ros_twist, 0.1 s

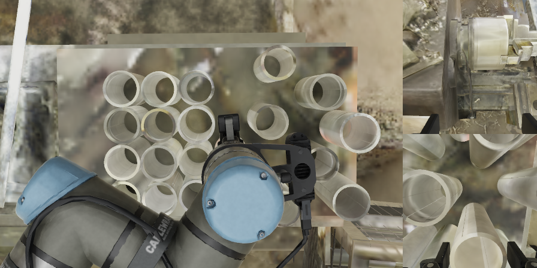R 603 -816 151, 0 -1 -100, -100 -8 0, 65. L 375 343 441, 48 -1 -88, -1 -100 0, 88. Camera 699 -793 1008, -7 2 -100, -1 -100 -2

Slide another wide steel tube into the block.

right_twist: {linear: {x: -0.003, y: -0.003, z: 0.107}, angular: {x: 0.00, y: 0.00, z: 0.00}}
right_gripper: {position: 0.070}
left_twist: {linear: {x: 0.000, y: 0.000, z: 0.000}, angular: {x: 0.00, y: 0.00, z: 0.00}}
left_gripper: {position: 0.088}
